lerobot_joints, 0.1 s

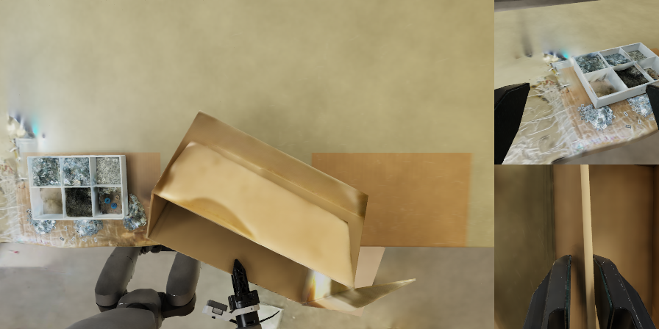R joints 57 -61 -60 -12 20 -33 34, 201 -328 131, 88 23 -42, 47 -24 85, 13. L joints 46 64 118 -22 -89 72 -40, 164 278 227, 89 -36 -28, -37 -93 2, 82. Camera 523 -384 950, -11 4 -99, 0 -100 -4
{"right_j1.pos": 57.2, "right_j2.pos": -61.0, "right_j3.pos": -60.0, "right_j4.pos": -11.6, "right_j5.pos": 20.0, "right_j6.pos": -33.4, "right_j7.pos": 33.6, "right_grip.pos": 16, "left_j1.pos": 46.5, "left_j2.pos": 64.2, "left_j3.pos": 117.7, "left_j4.pos": -22.4, "left_j5.pos": -88.8, "left_j6.pos": 71.7, "left_j7.pos": -40.2, "left_grip.pos": 100}

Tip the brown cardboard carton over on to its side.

{"right_j1.pos": 51.5, "right_j2.pos": -49.3, "right_j3.pos": -49.6, "right_j4.pos": -14.0, "right_j5.pos": 0.9, "right_j6.pos": -40.1, "right_j7.pos": 23.4, "right_grip.pos": 12, "left_j1.pos": 46.5, "left_j2.pos": 64.2, "left_j3.pos": 117.7, "left_j4.pos": -22.4, "left_j5.pos": -88.8, "left_j6.pos": 71.7, "left_j7.pos": -40.2, "left_grip.pos": 100}
